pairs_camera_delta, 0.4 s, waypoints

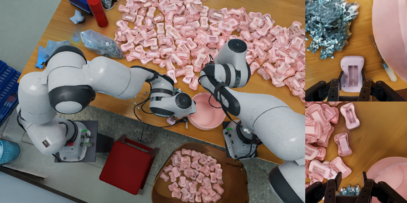R 307 -110 1009, 0 27 96, 39 89 -25, 50. L 123 93 1079, 0 27 96, 85 51 -15, 41. Camera 1087, -1 -27 -96

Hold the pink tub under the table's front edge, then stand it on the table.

R: position x=+0 y=+0 z=+0 grip=-1 | L: position x=-42 y=-38 z=-40 rotation rx=+0.2 ry=+2.1 rz=+7.6 grip=-41
